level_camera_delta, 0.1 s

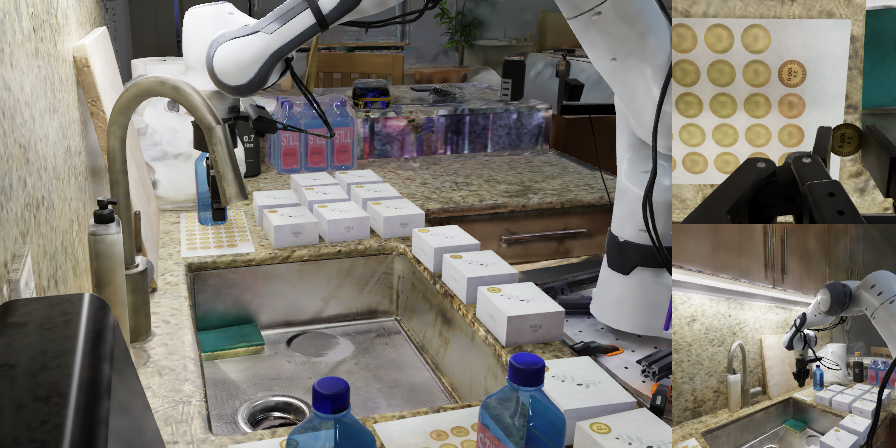R -203 382 1199, 0 100 -1, 22 -1 -98, 18. Camera 459, 0 32 95, 100 0 0

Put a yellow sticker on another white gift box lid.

R505495501501500500490
